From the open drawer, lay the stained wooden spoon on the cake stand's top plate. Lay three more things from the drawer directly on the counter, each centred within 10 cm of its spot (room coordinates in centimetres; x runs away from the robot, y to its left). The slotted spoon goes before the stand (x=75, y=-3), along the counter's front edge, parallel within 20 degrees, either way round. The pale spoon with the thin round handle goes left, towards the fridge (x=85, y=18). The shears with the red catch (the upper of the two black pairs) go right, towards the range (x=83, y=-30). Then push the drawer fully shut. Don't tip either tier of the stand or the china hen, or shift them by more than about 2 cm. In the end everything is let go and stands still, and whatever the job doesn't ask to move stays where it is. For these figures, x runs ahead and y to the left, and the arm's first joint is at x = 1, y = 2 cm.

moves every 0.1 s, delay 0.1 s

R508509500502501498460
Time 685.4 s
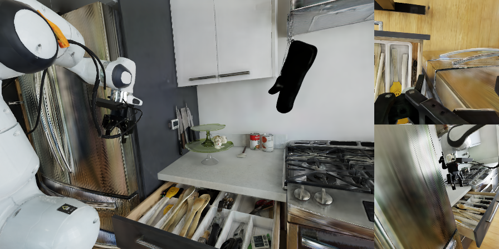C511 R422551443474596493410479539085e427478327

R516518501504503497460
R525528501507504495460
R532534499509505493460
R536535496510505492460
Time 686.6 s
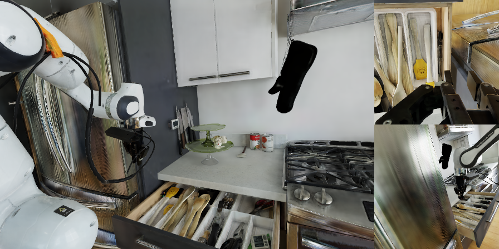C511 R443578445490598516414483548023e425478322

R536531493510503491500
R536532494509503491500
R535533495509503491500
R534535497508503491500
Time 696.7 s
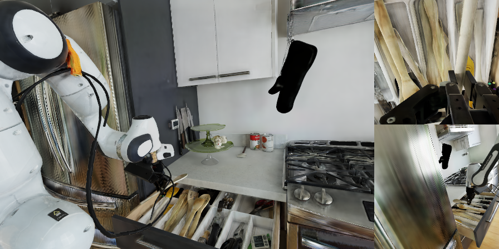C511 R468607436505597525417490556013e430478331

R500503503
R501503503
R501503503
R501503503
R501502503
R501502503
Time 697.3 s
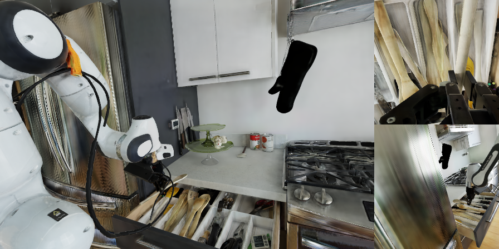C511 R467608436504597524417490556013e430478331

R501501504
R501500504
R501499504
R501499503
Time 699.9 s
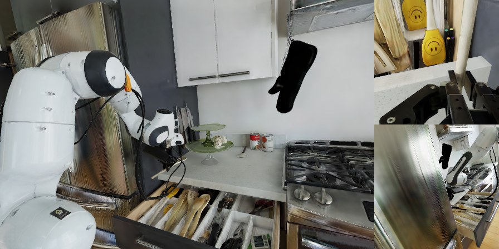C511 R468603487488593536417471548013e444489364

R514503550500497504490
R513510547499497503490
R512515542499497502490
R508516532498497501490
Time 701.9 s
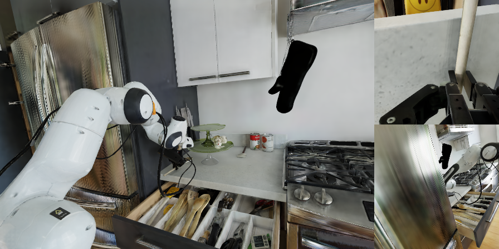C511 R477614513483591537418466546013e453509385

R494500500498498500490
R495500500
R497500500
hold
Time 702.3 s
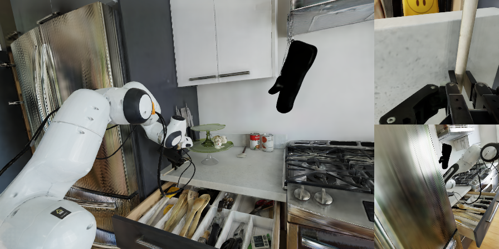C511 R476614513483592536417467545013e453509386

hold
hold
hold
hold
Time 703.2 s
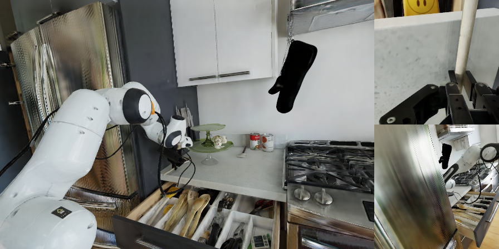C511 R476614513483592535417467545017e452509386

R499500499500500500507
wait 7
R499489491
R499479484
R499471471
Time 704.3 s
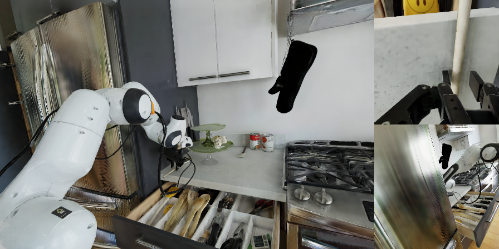C511 R476614513483592535417467545028e452508385

R498465458
R496469447499500500508
R494475440499500500508
R492481436499499500506
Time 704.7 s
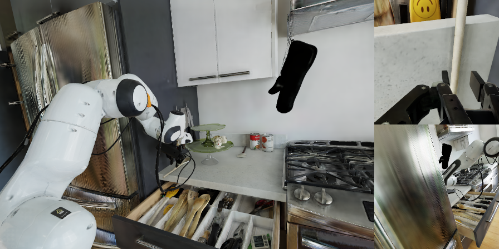C511 R476607506484592535417468546033e451502380

R492486435
R495489436501499498500
R499491438503500496500
R503493440504500493500
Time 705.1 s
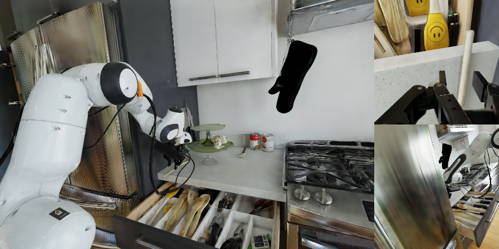C511 R476604491484593533417470547036e448493370

R505495440504499492500
R508497441504499490500
R511497442504499489500
R514498443504499487500
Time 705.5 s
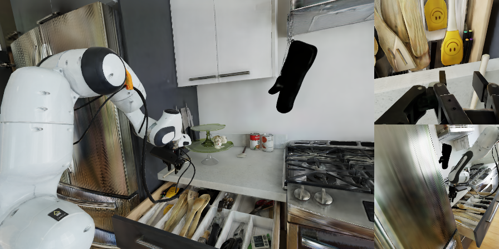C511 R478604477490594534415475546036e444487360

R517499443503498486500
R519500443503498485500
R521501444503497484500
R521502445503497483500
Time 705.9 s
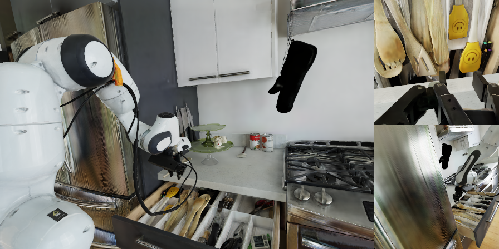C511 R482606463501593536412483545036e441483352

R521503445503496483500
R520505446503496484500
R520506448503496484500
R519508451503496485500
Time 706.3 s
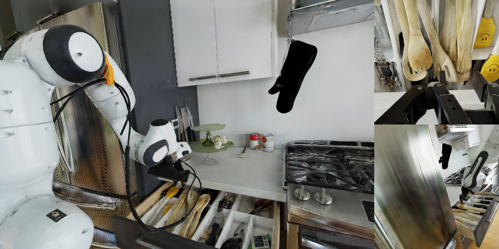C511 R488610450513592537410495543036e440482347

R517509456503495486500
R513506466503496489500
R510505473503496491500
R508504480503497492500
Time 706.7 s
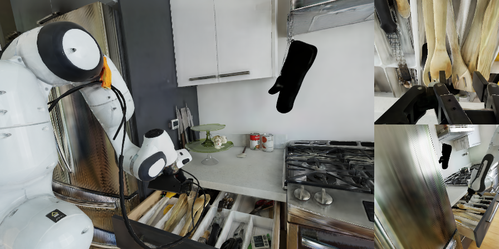C511 R493614438522590539409504542036e440481346

R507505484503497493500
R505505488503498495500
R504506491502499496500
R504505493502500497500
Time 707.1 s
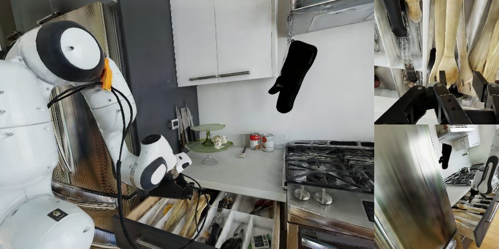C511 R495617434525588540408509539036e441481346

R505505494502500496500
R505505494502500496500
R506506494502500496500
R505506494502499496500
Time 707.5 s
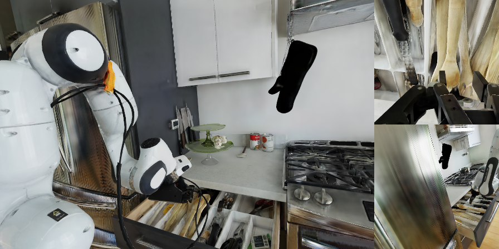C511 R495619433526588540409509539036e442482348

R505503495502499496500
R505501496502499496500
R505499497501499497500
R505497497501499497500
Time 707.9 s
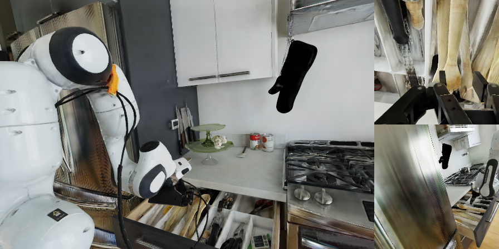C511 R495621432527587541409510540036e443483350

R505496497501499497500
R505496497501499497500
R503497497
R501498498
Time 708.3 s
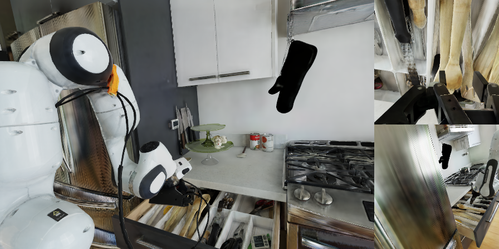C511 R496620432528587541409511539036e443483350

hold
hold
hold
hold
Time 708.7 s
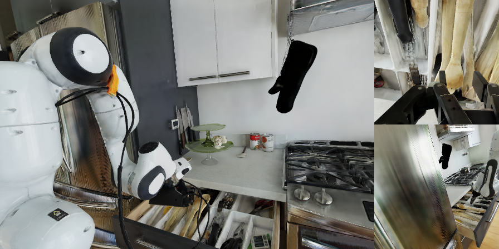C511 R496620431529586541409512539036e443483350

hold
hold
R501512501
R502526503
R503538504
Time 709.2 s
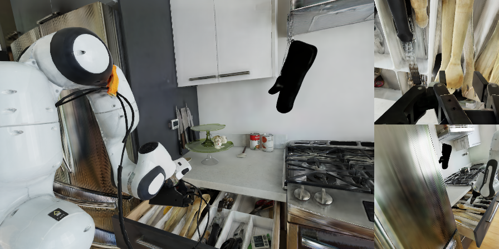C511 R496621431530586542409513539036e444483351

R503545506
R503540508
R504535511
R504530512
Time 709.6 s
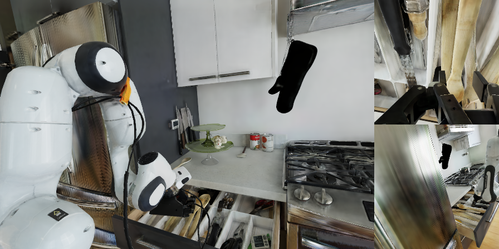C511 R496630430531586541409514538036e448488360

R504525513502501502500
R503520512502501502500
R502518511502501502500
R501516511502501502500
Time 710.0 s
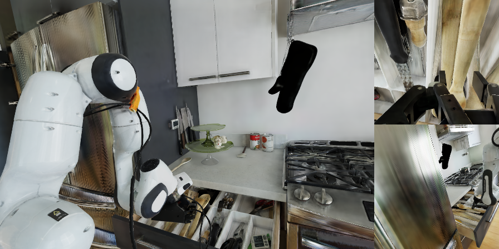C511 R498636430531586540409515538036e451492366

R500516511502501503500
R500515511502501503500
R499515511502501503500
R499515510502501503500
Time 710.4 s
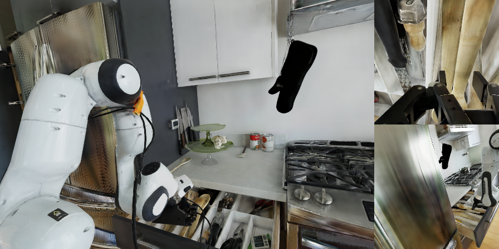C511 R498639431532586540409516539036e453494369

R499513510502501503500
R498510510502501503500
R498508510502501503500
R498506510502501503500
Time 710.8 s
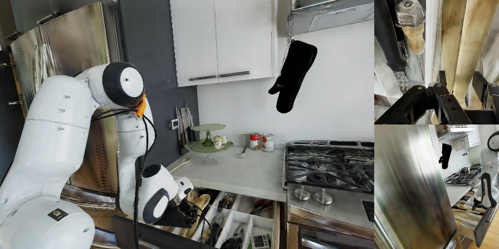C511 R498641431532586540409516539036e454496371

R498505510502501503500
R497505509502501503500
R498505508502500503500
R499505505
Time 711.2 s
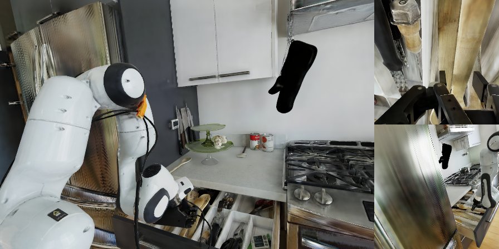C511 R498641433531586541409514539036e454496371

R501503502
hold
hold
R498499500
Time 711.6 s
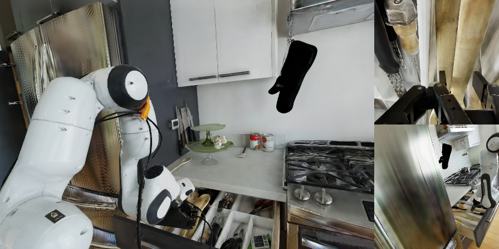C511 R498643433530586541409512540036e456497372

R498498500
R499499499500500500464
R499499499500500500464
R500499499500500500467
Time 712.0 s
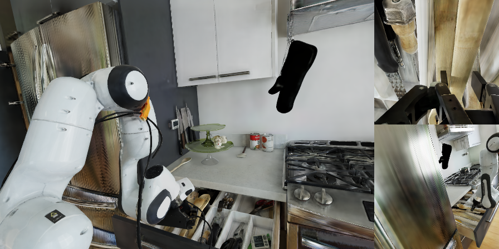C511 R498642434529586542409512539028e456498372

R500499499500500500477
R500499498500500500479
R500499498500500500479
R500499498500500500479
hold
R500499498
R500499498
R500499498
R500494499
R500488499
R500473500
R501458501
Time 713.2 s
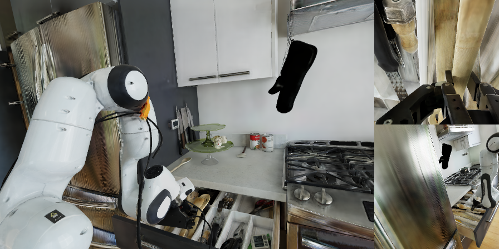C511 R498642434530586542409512540021e455497371

R500446501
R500438499
R499438498
R497441496
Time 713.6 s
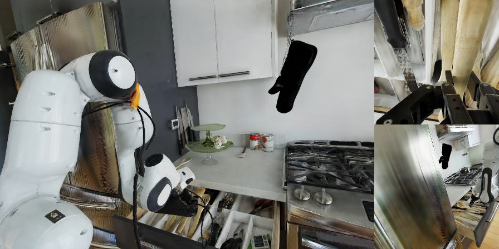C511 R500629436530585544409512540021e450490362

R494450496497499502490
R492457496498498502490
R492465497498498502490
R493472496498498502490
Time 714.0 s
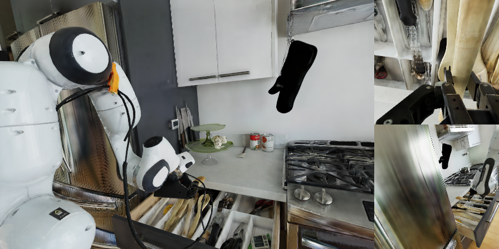C511 R501614437531585543409512541021e443482349

R493479497498498502490
R493485498498498502490
R494490497498499502490
R495495497498499502490
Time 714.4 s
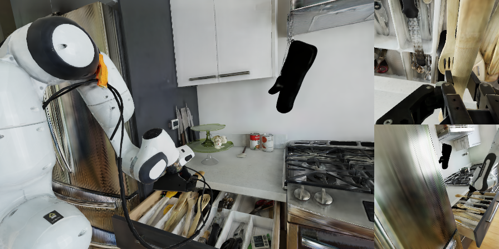C511 R500608437530585544409511540021e439480343

R495497497498499501490
R494498498498499501490
R494498498498499501490
R494498499
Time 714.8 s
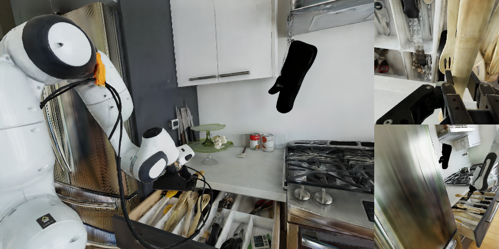C511 R500608436530585543409511540021e438480342

R496497499
R497497499
R499498499
hold
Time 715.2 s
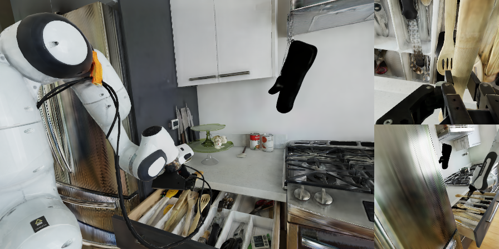C511 R499607436529586543409511539021e437480341

hold
hold
hold
hold
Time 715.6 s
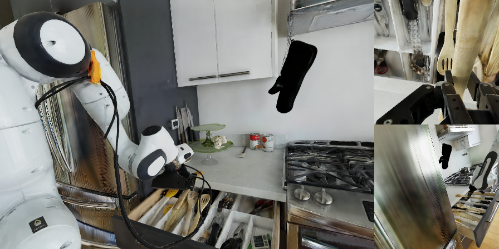C511 R499607436529586542409511539021e436480341

hold
R501486505500500501490
R501471508500500502490
R503448514
R504430519501501503490
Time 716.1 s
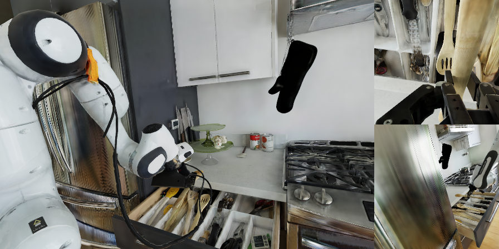C511 R499604437527587542408510539021e434479338

R504419521501501503490
R504415520501502503490
R505417521501503502490
R507420523501503502490
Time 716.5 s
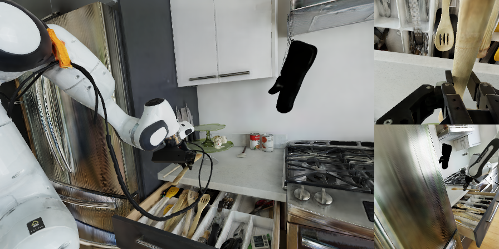C511 R499582442524587543408507538021e425478329

R511427530500504502490
R515432536500504503490
R519445541499504503490
R522457544499504503490
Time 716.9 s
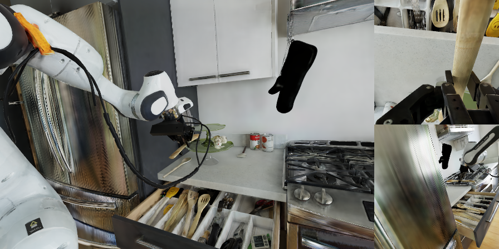C511 R499559449523587544408504539021e421479325

R525471548499503503490
R527480551499503503490
R529488554499503502490
R530491556498504502490
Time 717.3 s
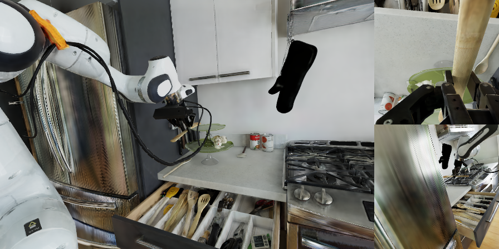C511 R501547460521587544408502539021e426478330

R531496557499504502490
R531498558499504502490
R532502558499504502490
R532504558499504502490
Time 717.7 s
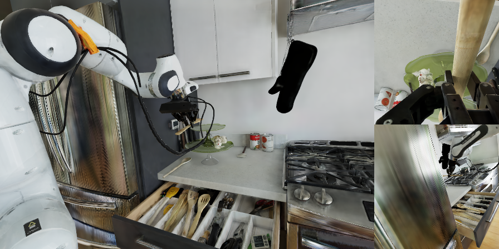C511 R506544473520588544408501539021e435480340

R531506558499504502490
R531507559499504502490
R530508560500504502490
R529509561500504501490
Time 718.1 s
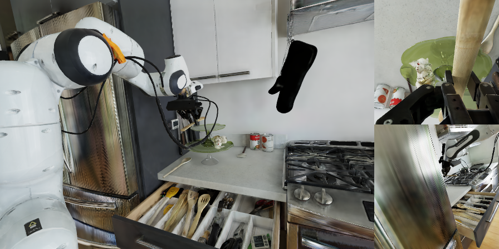C511 R511544487519588543408500540021e445484351

R529510561500504501490
R529511560499504501490
R530511560499504501490
R531512560499504500490
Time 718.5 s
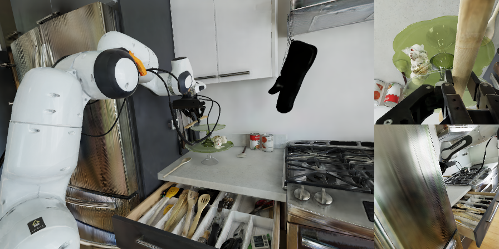C511 R514544500517588544408498540021e454491362

R532516558499504500490
R530520554499504499490
R527521544500505498490
R524525536500505498490
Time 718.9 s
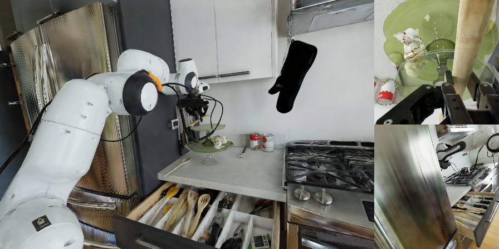C511 R519545513515589544408496539021e461501374

R520527528499505498490
R518527522499505497490
R516523518498505497490
R514522514498505497490
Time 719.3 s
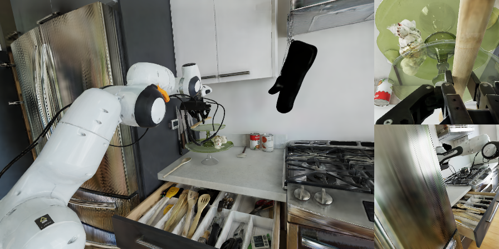C511 R522549519514589544408495539021e464509381

R513521512498505496490
R512522510498505496490
R512523510498505496490
R512523509499505496490
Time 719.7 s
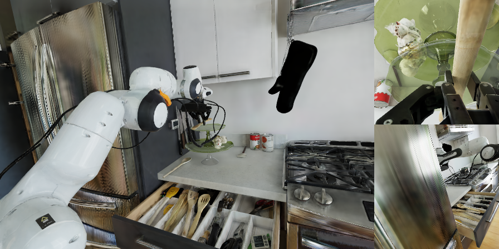C511 R522551521514589544408495540021e465512383

R512523509499505496490
R512520509499505496490
R512517509499504496490
R512515509500504496490
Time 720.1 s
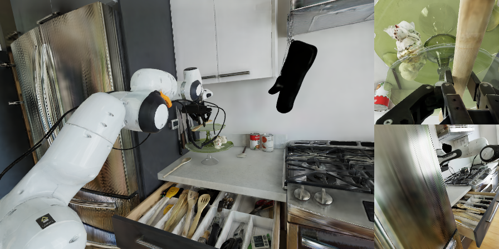C511 R522554521513589543408494540021e465513383

R511514509500504496490
R511515509500504496490
R511515509500504496490
R509513509500504496490
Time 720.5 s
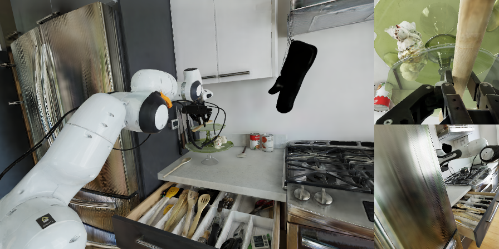C511 R523555521514589543409495541021e465514384

R507509508500503497490
R504504505
R502499502
R502497499
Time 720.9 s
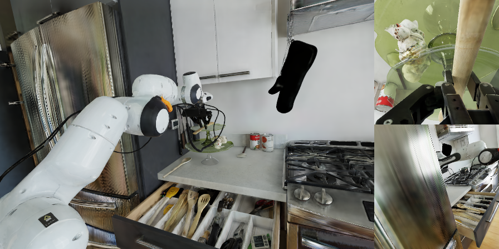C511 R525558524518589542410498543021e465517386

R501497498
R500499497
R499501497
R499501497
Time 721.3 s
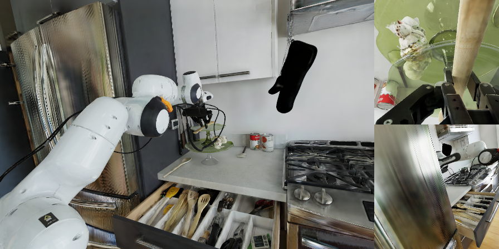C511 R526557524519588543410498544021e465518387

R499501497
R499501497
R499501497
R499501497
R499501497
R499501497
R498501498
R498501498
R498500498
R498500498
R498499498
R498499498
R498499498
R498499499
R499499499
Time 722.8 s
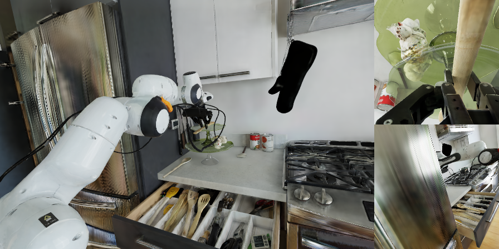C511 R526558524519589542410498544021e465517386

hold
hold
hold
hold
R499500500501500500521
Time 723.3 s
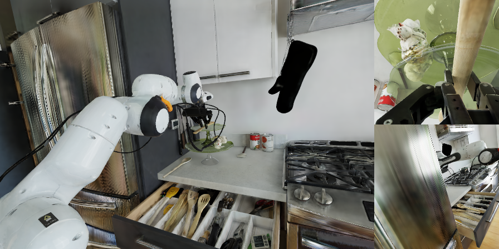C511 R525558523519589542410499544021e465517386

R499500501501500500521
R499499501501500500521
R500499502501500500513
R501500502501500500505
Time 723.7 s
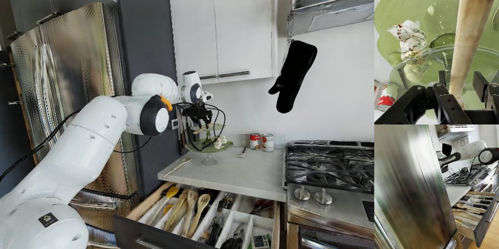C511 R525557523519589542410498543040e465516386

R501501502
R501501502
R501500502
R500500502
R500500502
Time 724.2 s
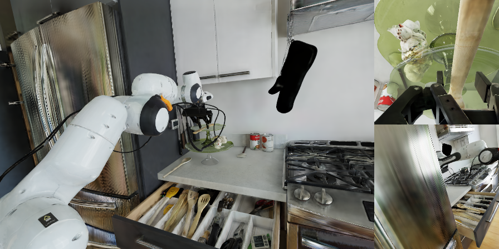C511 R525558523519589542410498543042e465516386

hold
hold
R498487498
R496473494
R491466483
